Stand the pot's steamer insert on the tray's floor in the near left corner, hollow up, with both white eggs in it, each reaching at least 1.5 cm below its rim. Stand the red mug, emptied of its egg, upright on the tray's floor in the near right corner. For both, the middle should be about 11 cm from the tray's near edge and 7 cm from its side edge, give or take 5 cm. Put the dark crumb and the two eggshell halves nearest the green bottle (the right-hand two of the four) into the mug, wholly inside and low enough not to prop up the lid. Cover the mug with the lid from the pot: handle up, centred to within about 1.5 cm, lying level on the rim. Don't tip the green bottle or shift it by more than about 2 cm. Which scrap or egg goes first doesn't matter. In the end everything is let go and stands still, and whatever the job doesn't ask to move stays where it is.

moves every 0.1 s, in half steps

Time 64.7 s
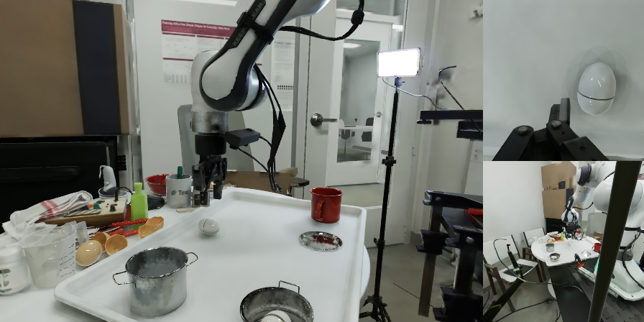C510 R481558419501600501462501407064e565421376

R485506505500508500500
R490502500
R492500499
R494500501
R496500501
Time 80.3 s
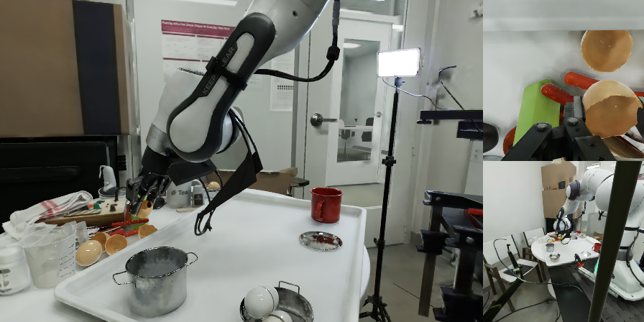C510 R439560412459589519458500409044e553440365

R516494489502494498490
R515494493
R513494496
R514496498
R512496498
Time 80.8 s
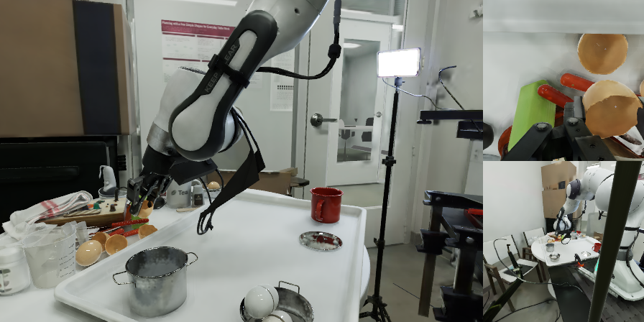C510 R439559411459589519460500408044e553439366

R510496500
R507498503
R505500503
R501500504
hold
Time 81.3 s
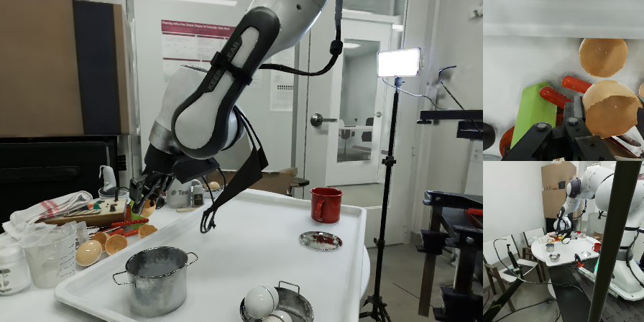C510 R441559411459589519460501408044e553437366

hold
hold
hold
hold
hold
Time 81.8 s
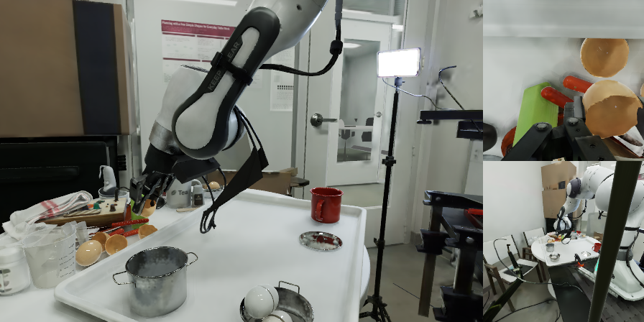C510 R441559411459589519459501409044e553437366

hold
hold
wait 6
R496520503
R494538501
R494554501
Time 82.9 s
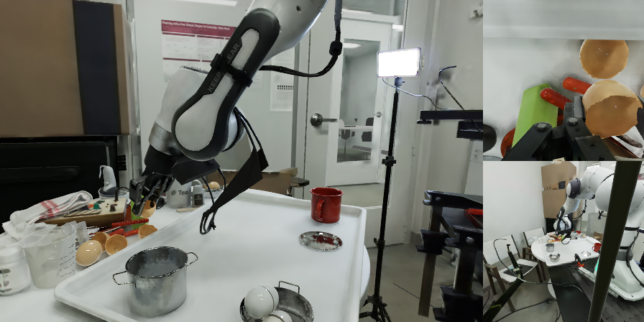C510 R441560411460589519459501409044e553438366

R490564502
R490558502
R489546504
R489530504
R490516504
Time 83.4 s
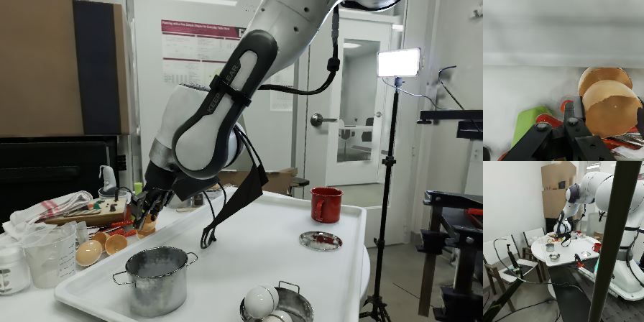C510 R441568411460590519460501409044e552445366

R492508503500500502514
R494506503500500502513
R498516500496500490513
R502526500493500481506
R504532497489500473500
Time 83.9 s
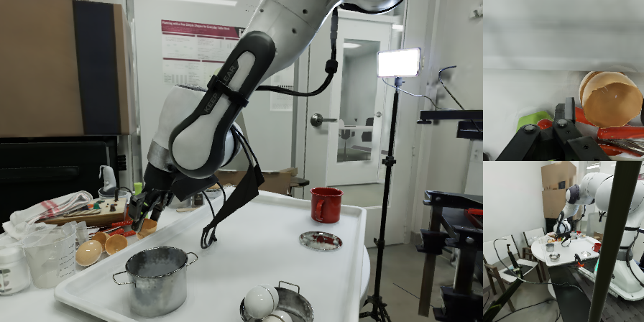C510 R441569411464592518459502409057e552446366

R502532498487500472500
R497530496488498480500
R491530497490498490500
R493526497493498495500
R497522496494498499500
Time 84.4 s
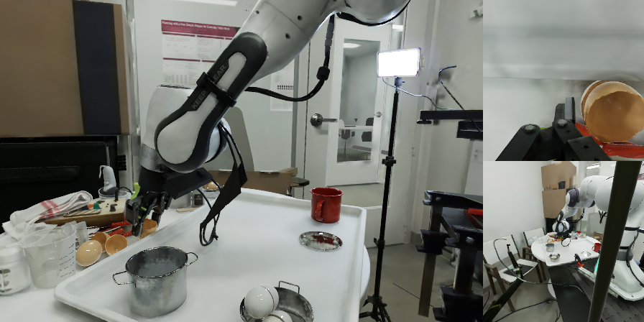C510 R441573411474595516459503409057e552451365

R501516496494498499500
R503510493494498499500
R501506496494498499460
R501504496494498499460
R501504496494498499460
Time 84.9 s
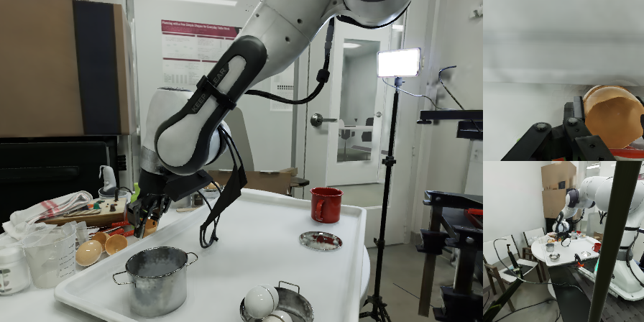C510 R441574411474595515459503409044e552452366

R503506495494498499460
R503506495494498499460
R504504497496498499460
R496496499
R490486502
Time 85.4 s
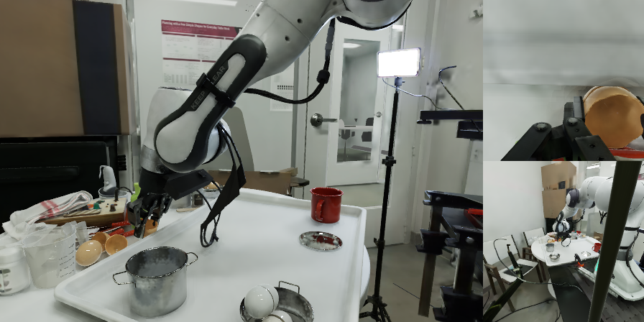C510 R442574411474596513459502409044e552452366

R488470502
R488454502
R496436503
R504420501
R546400508497504496490
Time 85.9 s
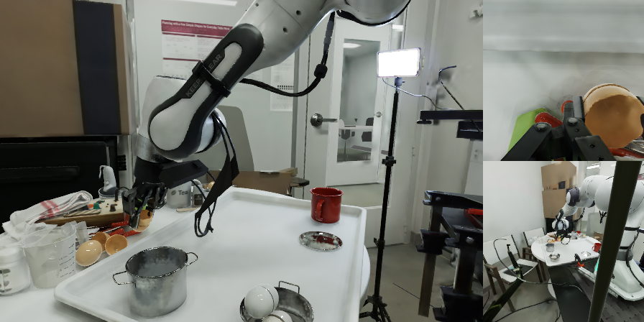C510 R438566412473595514459502409044e553448367

R592390515495510493490
R646406526492516489490
R688424531490520488490
R713440533490522488490
R722450529492524487490
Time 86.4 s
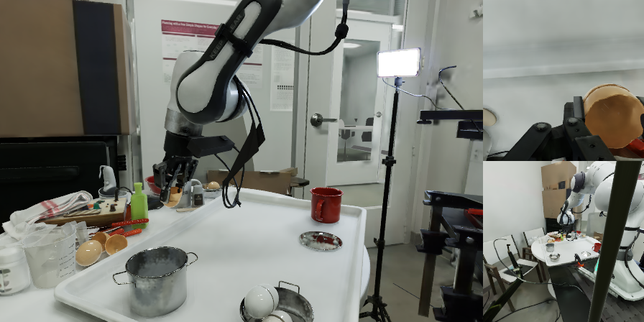C510 R459555421480597512450500413044e559428371

R723454525492524489490
R721452523492524489490
R719448525492524491490
R718446528494524491490
R714446528494524491490
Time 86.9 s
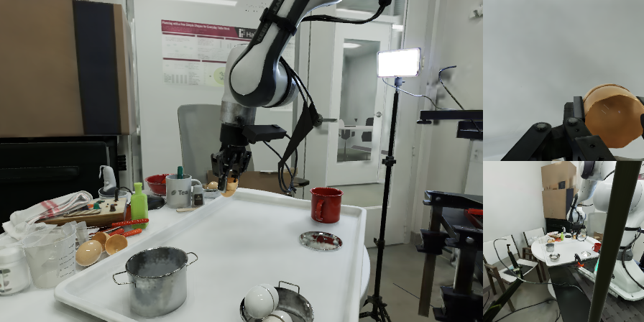C510 R490552430488599508439499421044e571411376

R712448527494526491490
R708448527495526493490
R706450528494526491490
R706456528494526491490
R703464526494526491490
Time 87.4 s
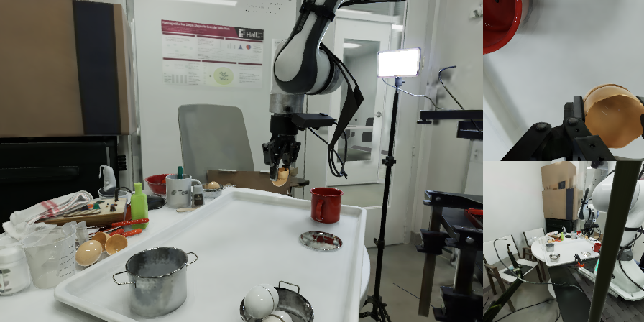C510 R525547440495600505428500431044e585399378

R694480522492524491490
R684496519492524491490
R648504509495518493490
R612508503497514494490
R566500493499510496490
